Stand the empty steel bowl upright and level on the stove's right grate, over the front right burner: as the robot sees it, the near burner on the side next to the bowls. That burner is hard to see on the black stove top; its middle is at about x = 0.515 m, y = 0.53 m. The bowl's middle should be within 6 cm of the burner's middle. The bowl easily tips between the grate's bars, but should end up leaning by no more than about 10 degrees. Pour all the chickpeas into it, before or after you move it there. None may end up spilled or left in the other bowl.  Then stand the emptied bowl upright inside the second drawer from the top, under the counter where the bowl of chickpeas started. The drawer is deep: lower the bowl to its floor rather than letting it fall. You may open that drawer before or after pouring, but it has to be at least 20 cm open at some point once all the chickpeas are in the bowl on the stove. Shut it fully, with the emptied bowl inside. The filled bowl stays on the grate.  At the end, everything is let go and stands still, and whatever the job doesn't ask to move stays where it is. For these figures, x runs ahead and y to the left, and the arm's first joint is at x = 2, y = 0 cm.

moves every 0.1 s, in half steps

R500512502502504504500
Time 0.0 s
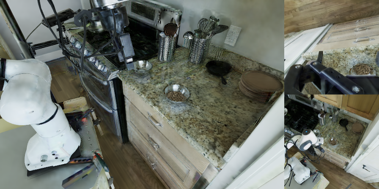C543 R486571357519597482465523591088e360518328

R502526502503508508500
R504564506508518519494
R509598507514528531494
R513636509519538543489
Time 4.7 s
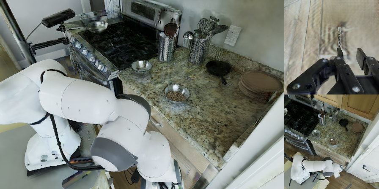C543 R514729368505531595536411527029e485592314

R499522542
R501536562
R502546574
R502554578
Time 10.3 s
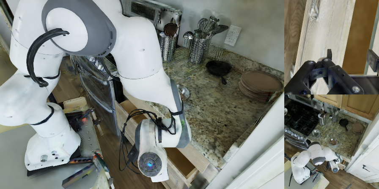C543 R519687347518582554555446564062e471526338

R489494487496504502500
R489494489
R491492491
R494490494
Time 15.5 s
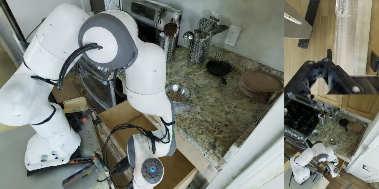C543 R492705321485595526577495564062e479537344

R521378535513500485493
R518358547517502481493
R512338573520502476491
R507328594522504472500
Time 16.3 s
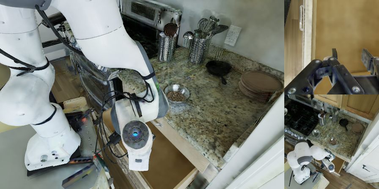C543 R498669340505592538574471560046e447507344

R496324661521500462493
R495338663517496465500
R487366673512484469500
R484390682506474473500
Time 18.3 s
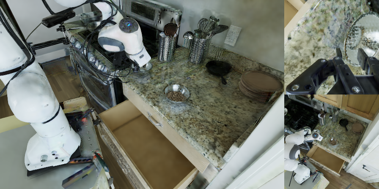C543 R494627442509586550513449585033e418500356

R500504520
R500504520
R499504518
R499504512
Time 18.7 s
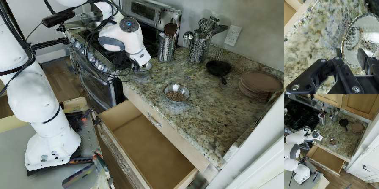C543 R493627444508586550513449585033e419500357

R500504506
hold
hold
hold
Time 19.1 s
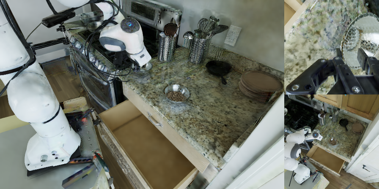C543 R494628445508586550514449585033e420500358

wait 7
R500504498
R502510498
R504526502
R504542506
R507558513
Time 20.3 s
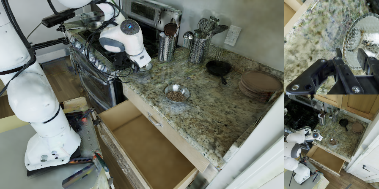C543 R493630444508586551514449585033e422501359

R510564525
R512562531
R513560535
R510548531
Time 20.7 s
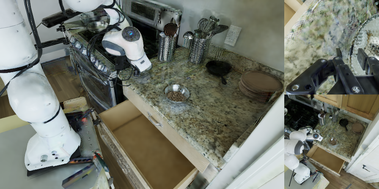C543 R494637447507586550514449585033e428503364

R510536525
R508524519
R507516513
R505510512
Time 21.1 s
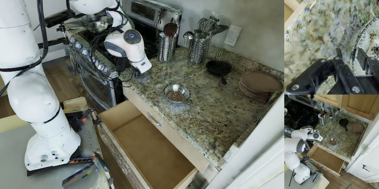C543 R495641449507586550514449585033e431505367

R503508510
R503508508502500498489
R500506506502500498489
R500506504500500498469
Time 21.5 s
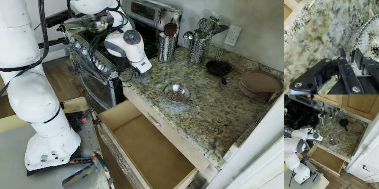C543 R495641450508586551514449585021e431505367

R500506502500500498478
R502504502500500500479
R502502502500500500488
R502504498500500500493
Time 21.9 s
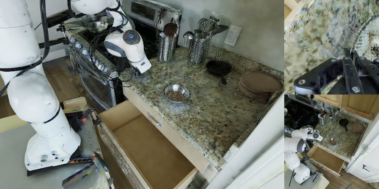C543 R495641450508586551514449585007e431505368

R502504498500500500493
R502504498500500500493
hold
hold
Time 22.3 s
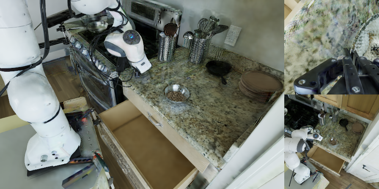C543 R495641450508586551514448585007e431505368

hold
hold
hold
hold
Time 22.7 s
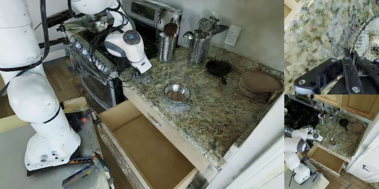C543 R495641450508586551514448585007e431505368

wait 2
R500492498
R500482498
R498452500
R498422500
R489384513500498502493
R476352524502496502493
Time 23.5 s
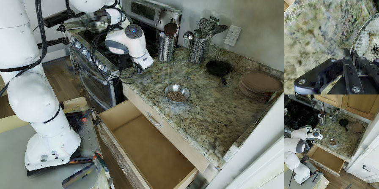C543 R497634453509586550512450586007e429504366

R452352548502490504493
R433364565502484506493
R413398595500478506493
R405426624500472506493
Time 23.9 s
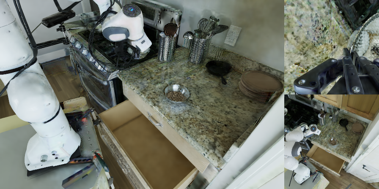C543 R490618464504586552503448586007e422501361

R401456648498468506493
R402476662498466506493
R412492663498468506493
R422500660497472508493
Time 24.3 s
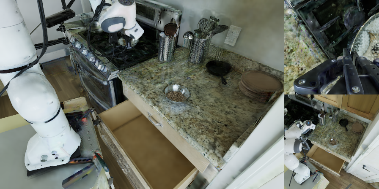C543 R476614486494585552488448585007e425504367

R436502637496478506493
R449498618496482506493
R464494585496488506493
R473490560496492504493
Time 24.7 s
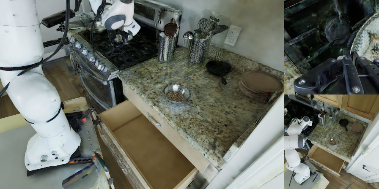C543 R469616502488585551481448583007e431508376

R485486533496496504493
R487484515
R490484505
R490482501
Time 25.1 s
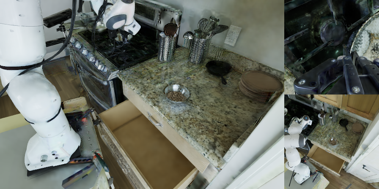C543 R468617506486585551480447582007e433510379

R490482499
R488484497
R490484497
R494488494
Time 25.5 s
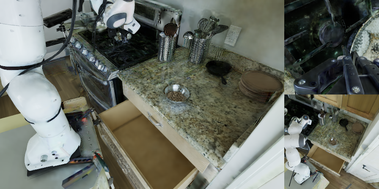C543 R467616507485585550480448583007e433510379

R497490492
R499492492
R499496492
R500500494
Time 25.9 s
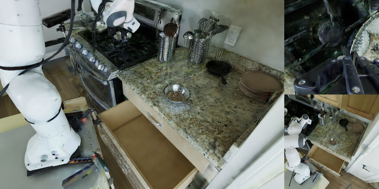C543 R467614507485586549481448583007e432510378

R500504494
R498504494
R498504494
R498502496
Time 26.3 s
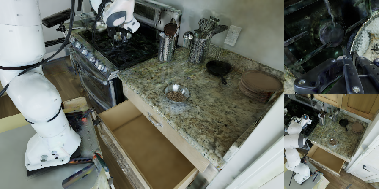C543 R467615506485586549481449584007e432509378

hold
hold
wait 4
R500510502
R500520502
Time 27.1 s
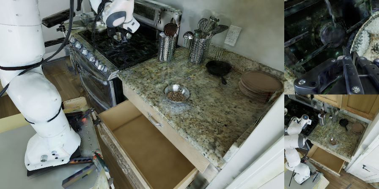C543 R466615505485586549481449584007e432509378

R498548504
R496570506
R495584510
R495588514
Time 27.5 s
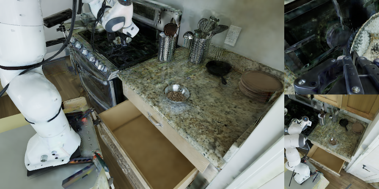C543 R466621504486587548481450585007e432510380

R497574518
R499560518
R501540518
R501526518
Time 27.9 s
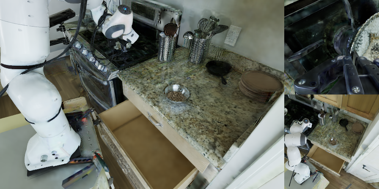C543 R465631504486587547481451585007e436514383

R501516518
R501510518
R501508518
R501508518
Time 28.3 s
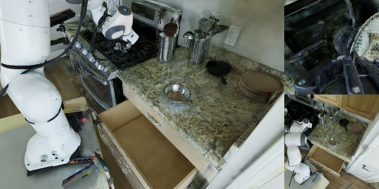C543 R465632504486587548481450585007e436514384

R501508518504498500523
R503506516504498500523
R505504514504500500522
R503502508502500502513
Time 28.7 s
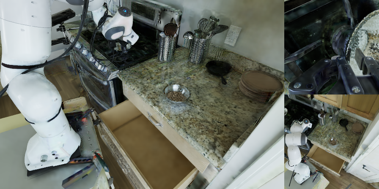C543 R465632506486586549480449584025e437515385

R504496500500500502505
R503490492
R504470480
R506454469
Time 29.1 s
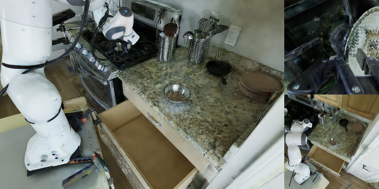C543 R467632506487585550481448583030e437515384

R510432449
R511414429
R520410400496502500500
R526414376
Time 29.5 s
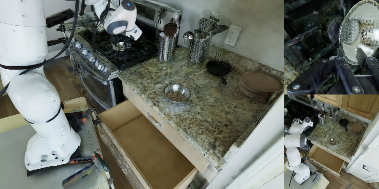C543 R470623503486585551481447583030e435511380

R538430349494508500500
R547446330494510500500
R558464315494514500500
R563478309494516498500
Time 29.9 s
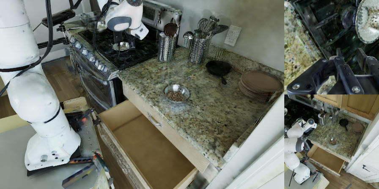C543 R480614486489585552485447583030e428504368

R563490309494518500500
R562498311496518500500
R560502313496520500500
R558506317496520500500
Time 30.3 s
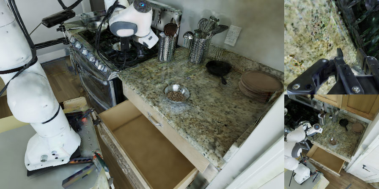C543 R496615458497585552494448585030e422501358

R556506319498520502500
R555506325498522502500
R557506327500522502500
R557506331500522502500
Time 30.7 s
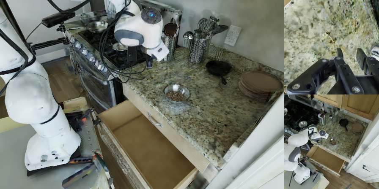C543 R508617436503586551503449586030e420500353

R555506333500520504500
R555506335500520504500
R556508341500520504500
R556510345500520502500
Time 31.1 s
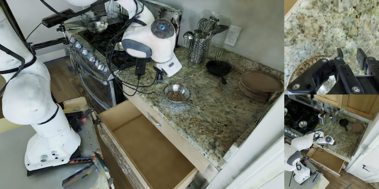C543 R522619409510586551514448584030e421500349

R553518353500518502500
R551528360500514504500
R549534376500512504500
R550538390500510506500
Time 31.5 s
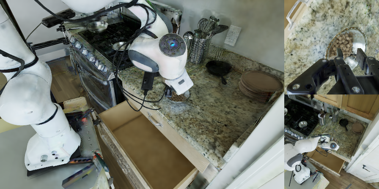C543 R532623388515586549521449583030e425500347

R544534414502506504500
R537530433502504504500
R525522454
R516514469
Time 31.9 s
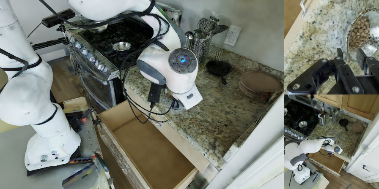C543 R538627377517586548524449583030e432502347

R505504486
R500498494
R494496498
R492496499
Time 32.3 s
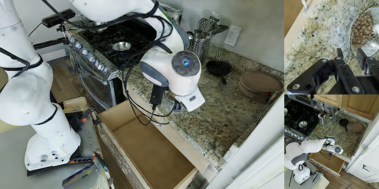C543 R539628376517586548524449583030e433502347

R492496499
R492496499
R494496496
R494496496
